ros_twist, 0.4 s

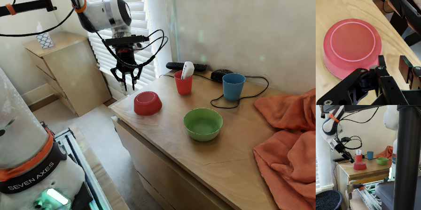R 348 197 76, -38 -58 -72, -88 47 9, 26. Camera 115 -388 442, 40 68 -61, 78 -60 -16

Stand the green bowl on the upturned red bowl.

twist: {linear: {x: 0.000, y: -0.003, z: 0.008}, angular: {x: 0.00, y: -0.03, z: 0.00}}
gripper: {position: 0.026}
